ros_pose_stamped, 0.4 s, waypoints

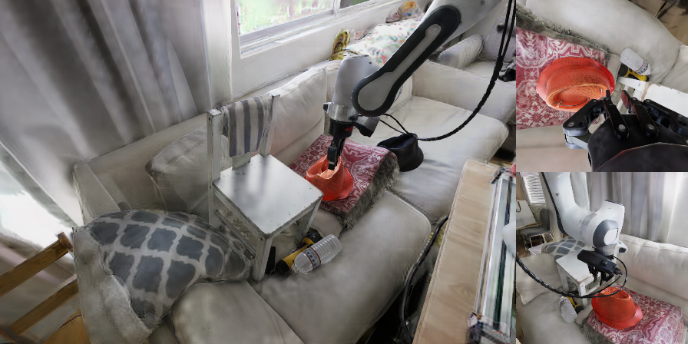R 498 -115 306, -6 22 -97, -13 97 23, 29. Camera 272 534 900, 48 -54 -69, -78 -62 -6
pose: {position: {x: 0.4983, y: -0.1151, z: 0.3059}, orientation: {x: 0.070, y: -0.991, z: -0.112, w: 0.024}}
gripper: {position: 0.0294}

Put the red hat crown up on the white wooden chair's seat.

pose: {position: {x: 0.5173, y: -0.1211, z: 0.3042}, orientation: {x: 0.069, y: -0.989, z: -0.132, w: 0.011}}
gripper: {position: 0.0288}
